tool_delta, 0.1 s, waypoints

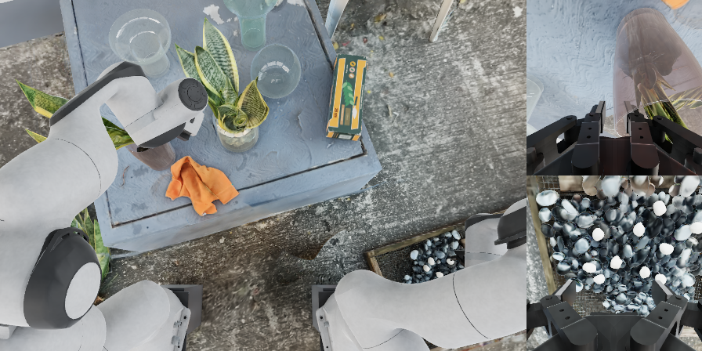R 624 1226 0, -10 99 -3, 28 0 -96, 85. L -334 926 415, -55 81 19, -32 1 -95, 22. Camera 1406, -2 96 26, 100 2 0

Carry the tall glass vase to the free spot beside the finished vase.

R501500501500500500500 L498502499499499501499
